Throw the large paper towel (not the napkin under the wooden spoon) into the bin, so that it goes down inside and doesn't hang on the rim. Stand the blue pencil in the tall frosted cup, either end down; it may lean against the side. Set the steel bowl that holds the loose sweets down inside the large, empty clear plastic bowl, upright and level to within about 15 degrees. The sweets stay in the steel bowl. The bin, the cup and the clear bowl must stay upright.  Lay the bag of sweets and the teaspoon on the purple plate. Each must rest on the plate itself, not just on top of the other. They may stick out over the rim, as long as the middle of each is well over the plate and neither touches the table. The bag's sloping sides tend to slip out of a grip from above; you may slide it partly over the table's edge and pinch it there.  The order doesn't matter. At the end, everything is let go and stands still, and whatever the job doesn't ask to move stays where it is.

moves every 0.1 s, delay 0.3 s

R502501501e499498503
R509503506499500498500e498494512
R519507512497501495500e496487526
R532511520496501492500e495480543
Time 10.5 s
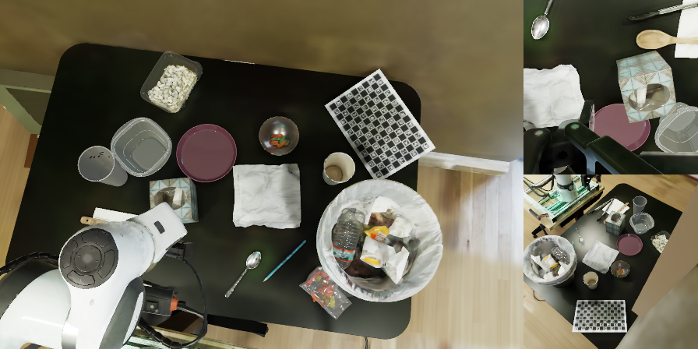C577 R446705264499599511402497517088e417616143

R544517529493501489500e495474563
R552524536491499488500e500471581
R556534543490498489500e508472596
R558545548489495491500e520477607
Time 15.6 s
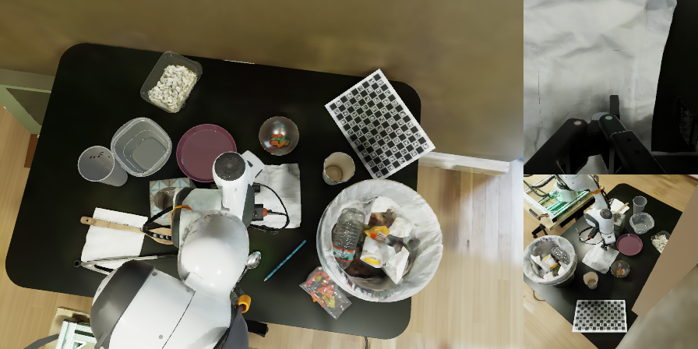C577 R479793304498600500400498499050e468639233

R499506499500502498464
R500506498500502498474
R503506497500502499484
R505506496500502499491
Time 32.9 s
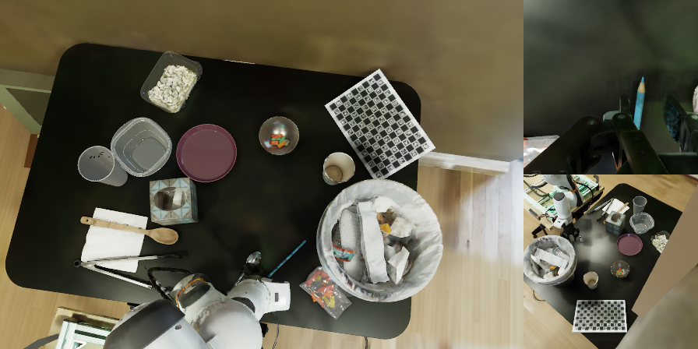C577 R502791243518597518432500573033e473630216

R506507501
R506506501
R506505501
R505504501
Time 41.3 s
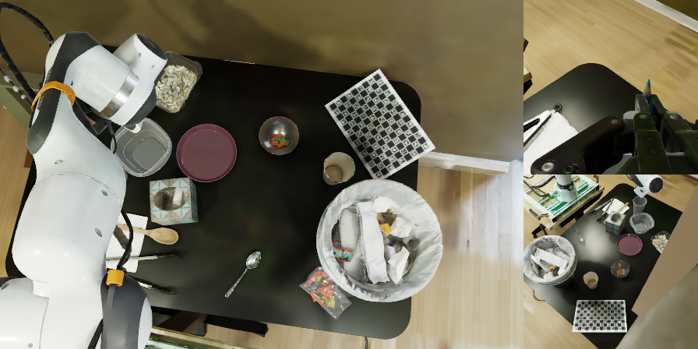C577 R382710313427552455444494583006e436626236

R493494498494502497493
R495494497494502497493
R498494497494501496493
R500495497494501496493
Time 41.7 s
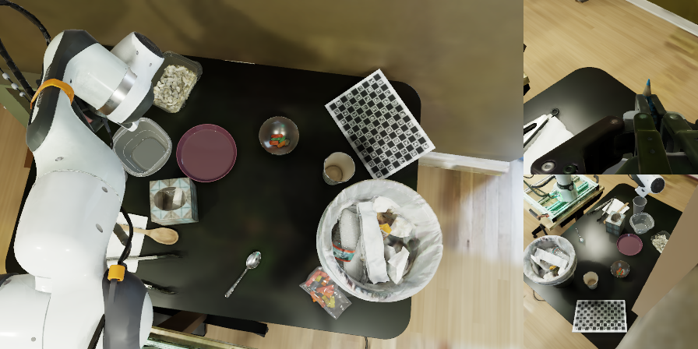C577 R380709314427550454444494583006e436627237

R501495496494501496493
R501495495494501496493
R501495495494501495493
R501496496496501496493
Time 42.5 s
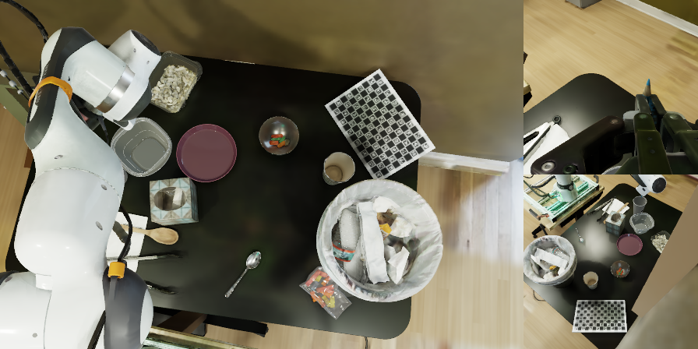C577 R378708314426549453445498584006e435627238

R503501497
R502500498
R501500498
R500500498
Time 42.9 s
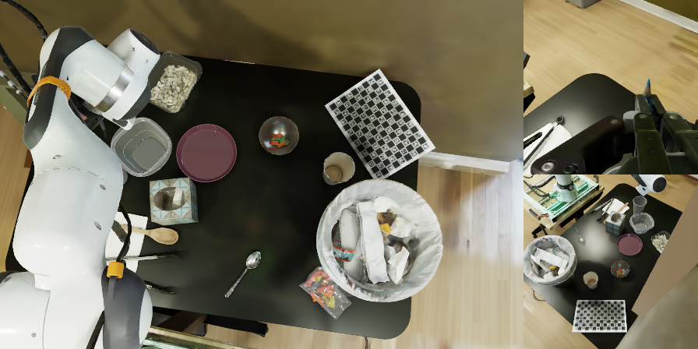C577 R379708314427549453445500584006e435627238

R500500498
R500501498
R500501498
R500502498
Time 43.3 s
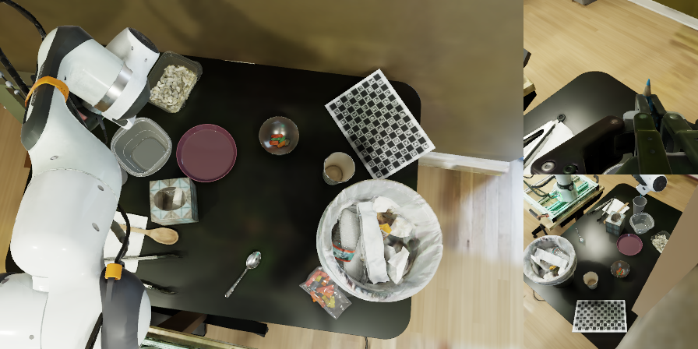C577 R379708314428550453445500584006e435627237

hold
hold
hold
hold
hold
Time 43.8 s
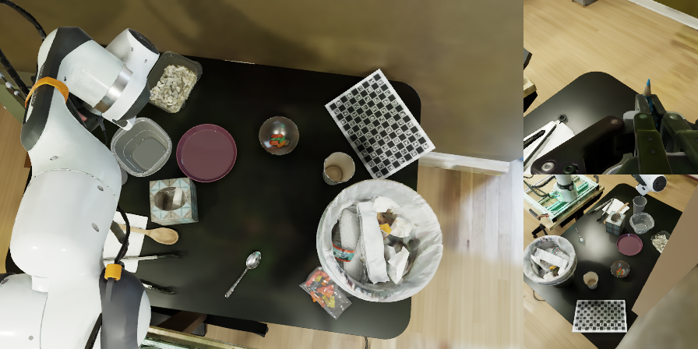C577 R379708313428550452445501584006e435627237

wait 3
R502515503
R503530506
R504540508500501501493
R503549509
R503554509
R502554509
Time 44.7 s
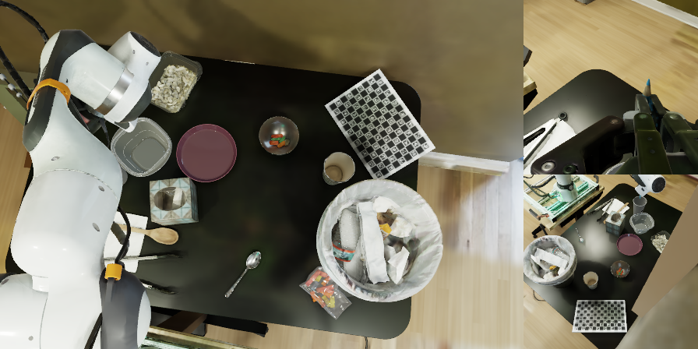C577 R380711313428551453445500584006e435627238

R502554509
R502553509
R502551510
R501547510
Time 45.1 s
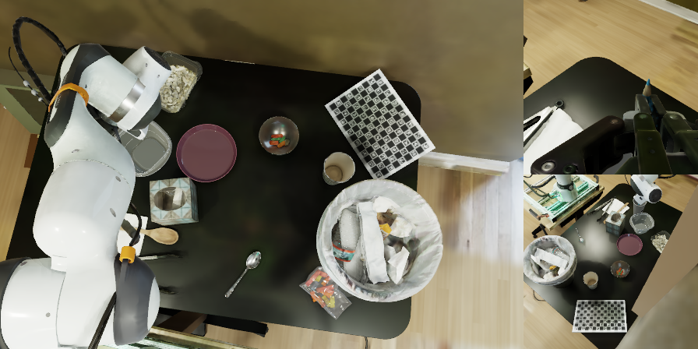C577 R381725314427550453446501584006e436632242

R500541511
R500535512
R500529512
R500524512
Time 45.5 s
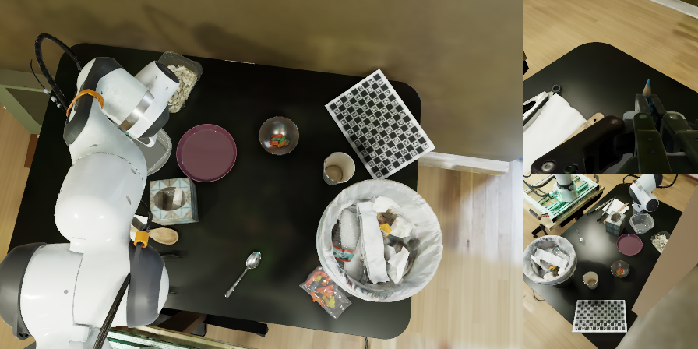C577 R382739313427550453446501584006e438638247

R499519511
R498517511
R498516510
R498517510
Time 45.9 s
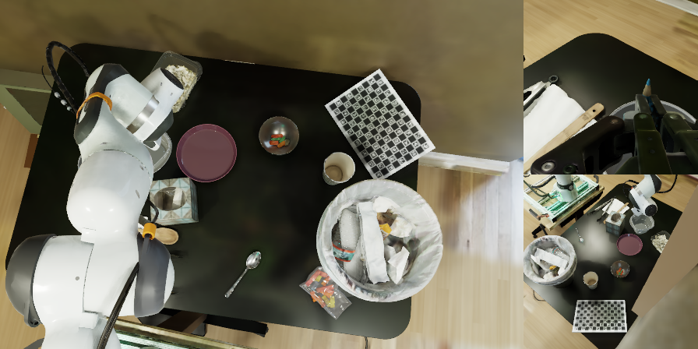C577 R383746314427549453446501584006e439642249

R498517510
R497518510
R497515509
R497513509
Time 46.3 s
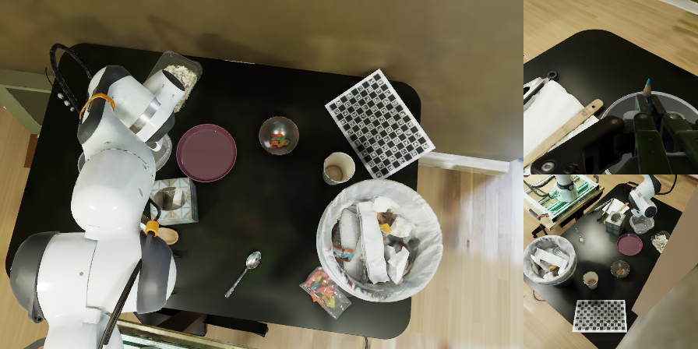C577 R383749314427549453446501584006e439644250

R497510509
R497508509
R497508509
R497508509
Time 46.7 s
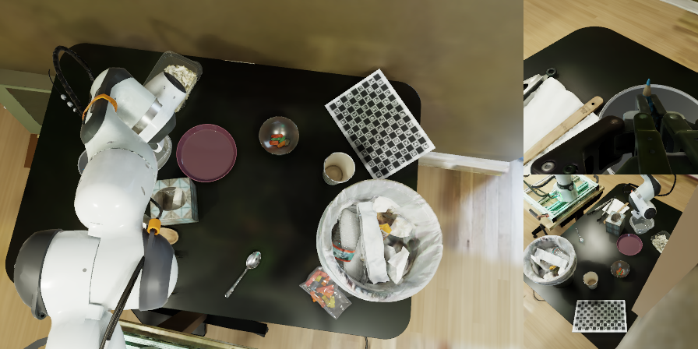C577 R383751314427549453446501584006e439645251

R497507508
R498506506
R499503504
hold
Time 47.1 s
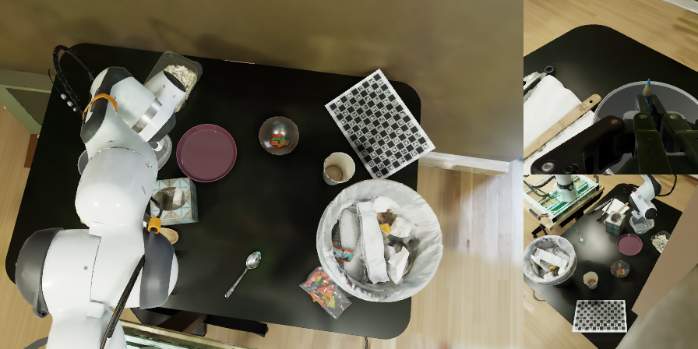C577 R383752315427550453446500584006e439646252

hold
R500497499
R500497498
R500497497
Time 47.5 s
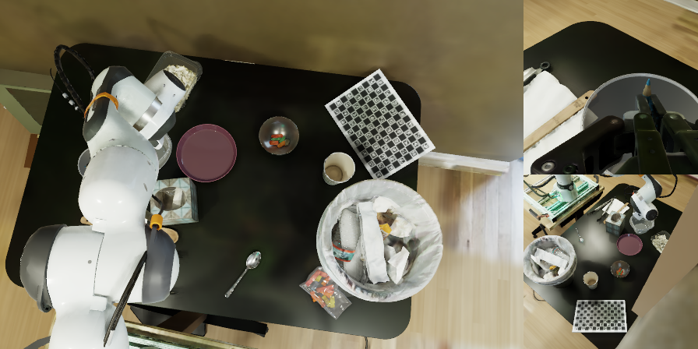C577 R382753317427550453446500584006e439648253

R500497497
R500497497
R500497497
R500497497
R500497497500500500514
R500497497500500500509
R500497497500500500511
R500497497
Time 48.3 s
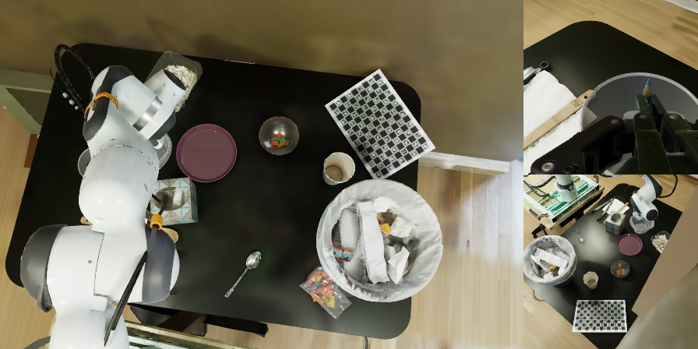C577 R382753317427550453446499584006e439648253

R507481502499500500522
R514465507500500500520
R525454511500501499518
R533450514501501498508
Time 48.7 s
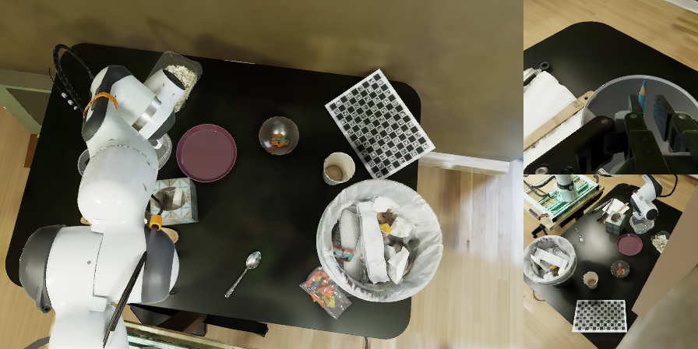C577 R382753317427550453445499584019e439647253

R540464505504501494500
R543480496505501491500
R541493487506501490500
R541503480507501489500
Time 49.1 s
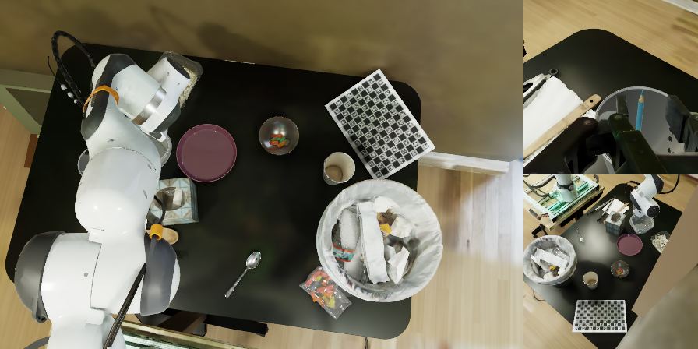C577 R389741319428551454446499584038e441642249

R541509478509501488500
R541511478510500488500
R542510477511500487500
R543509477512500487500
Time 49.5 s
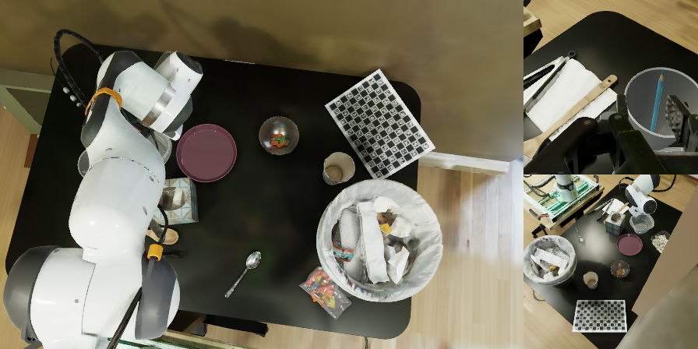C577 R402737316433560457447502584038e442635243

R542509477512500488500
R542508476512500488500
R543509475512500488500
R542508476511499488500
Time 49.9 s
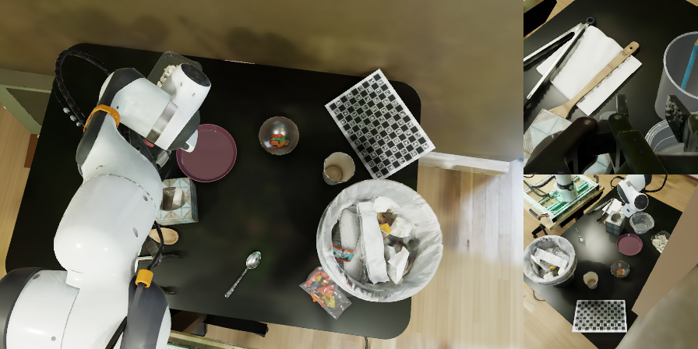C577 R415740310442572462447503585038e441627235

R542508475511499488500
R542508476511499488500
R541508476511499489500
R541509475510499489500
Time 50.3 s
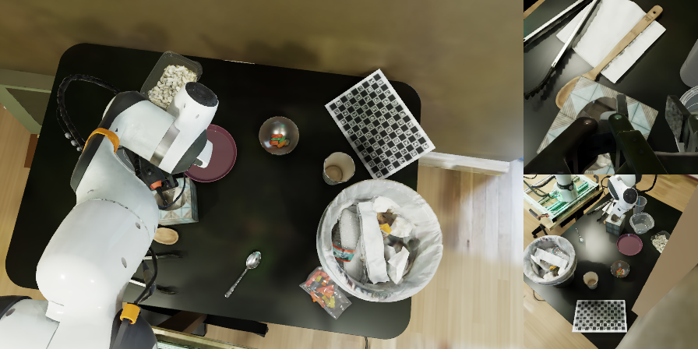C577 R427742302452582469449503586038e440620226

R541509474510499489500
R540508475510498489500
R539508475510498490500
R539508474510498490500
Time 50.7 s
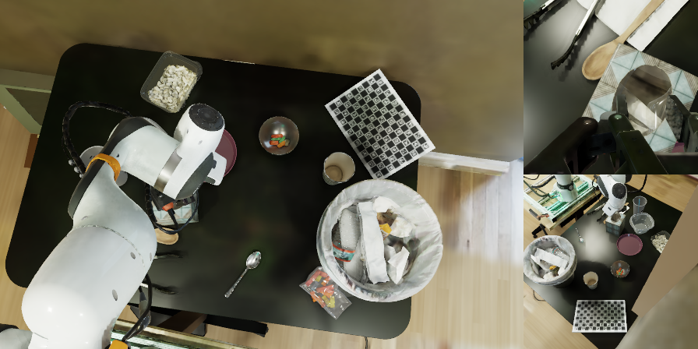C577 R440745295462589475450503586038e438615218

R539508474509498490500
R539509473509498491500
R539509473509498491500
R538508474508498491500
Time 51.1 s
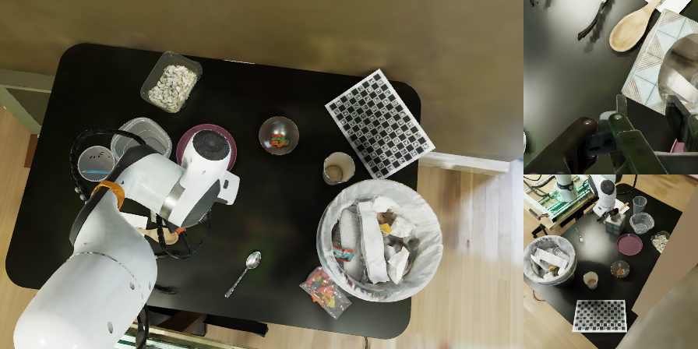C577 R451748287472594482450502587038e437611211

R538508473508498491500
R538508473508497491500
R537509473507497492500
R538509473507497492500
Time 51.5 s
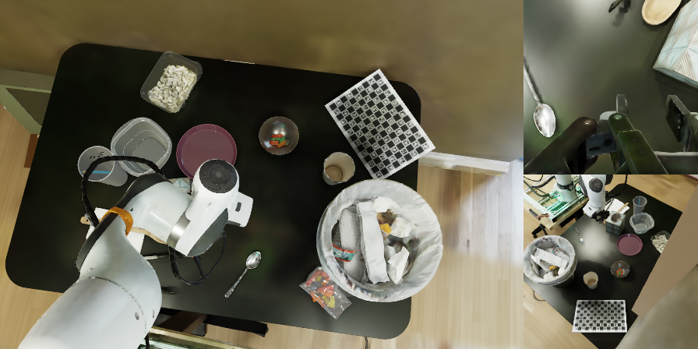C577 R462752278481597487451502587038e436609206

R538509473507498492500
R538509473507498492500
R539509473507497491500
R539508473507497491500
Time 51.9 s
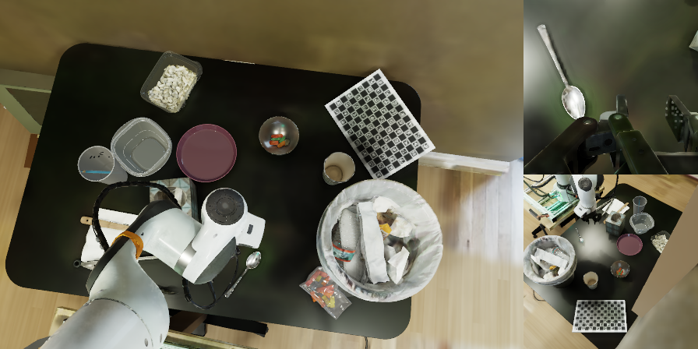C577 R473756269489599492452502588038e436608201

R538508473507497491500
R539508473506497492500
R541508473506497492500
R541508474506497492500
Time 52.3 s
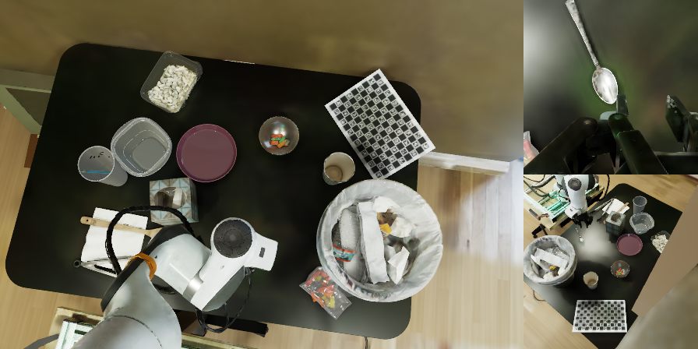C577 R483759260497600497452501588038e438608199

R543510475505497492500
R545512475505497492500
R545513477504497492500
R548515477504497492500
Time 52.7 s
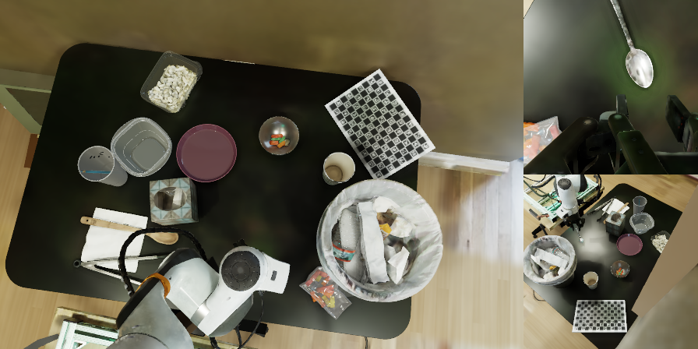C577 R493762251505600503453500588038e440608197

R550515478503497492500
R550515479503497493500
R552515480502498494500
R554515483503498494500
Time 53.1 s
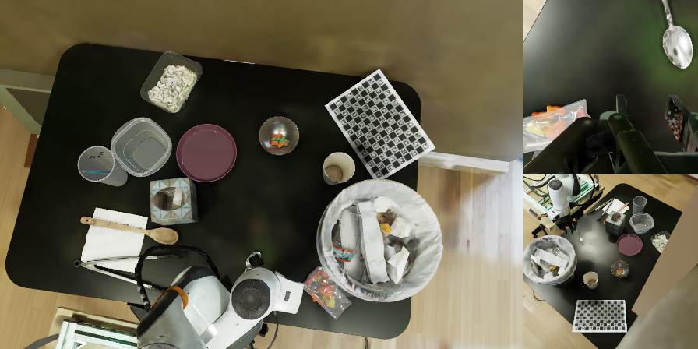C577 R504764243512599507453499588038e445609198

R555514487503498494500
R556515488503498494500
R557515489502498495500
R557515491502498495500
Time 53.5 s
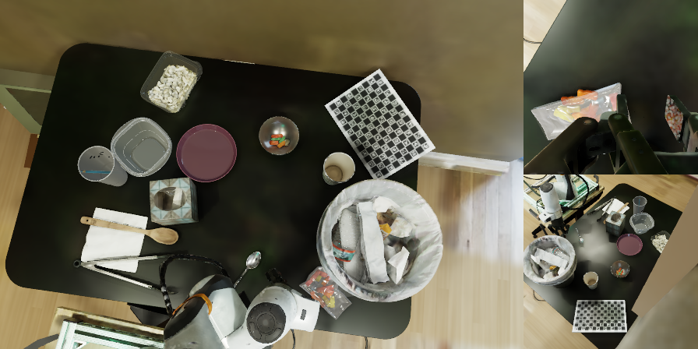C577 R516767235518598510453500588038e452612199

R557515493502497496500
R554515494502497496500
R549514495502497496500
R544513497502497496500
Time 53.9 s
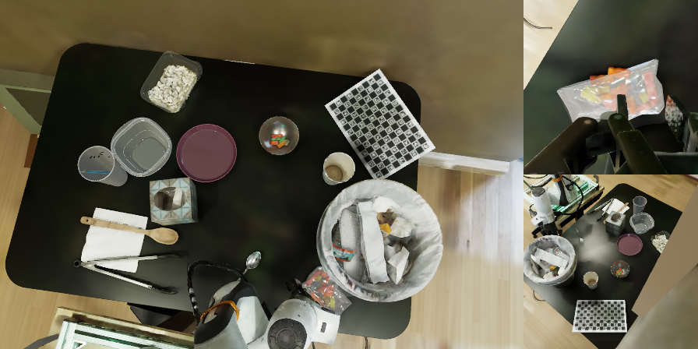C577 R529769230522597512454500589038e461615197

R535512500501497497500
R530510501501496497500
R527509501501496497500
R525508501501496497500
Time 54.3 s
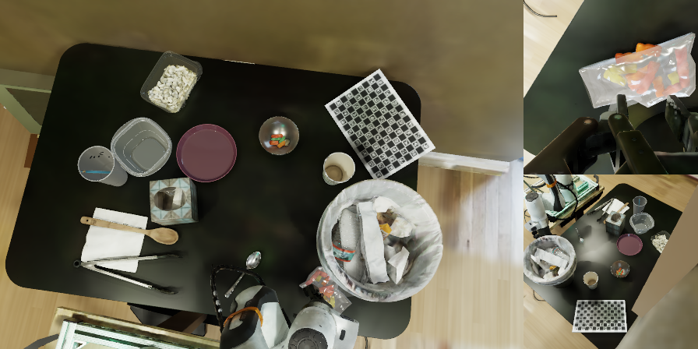C577 R540771227524596513454500589038e468619195

R524508500501497498500
R523508500501497498500
R522508500501497498500
R522508500501497498500
